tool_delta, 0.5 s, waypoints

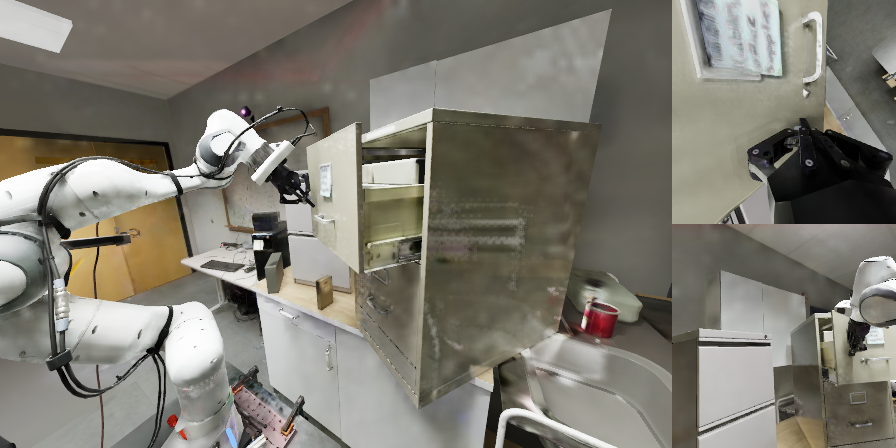R -83 88 677, 66 73 15, -71 68 -19, 0. Camera 651, -1 23 97, 100 5 0

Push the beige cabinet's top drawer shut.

R494425575502500498500
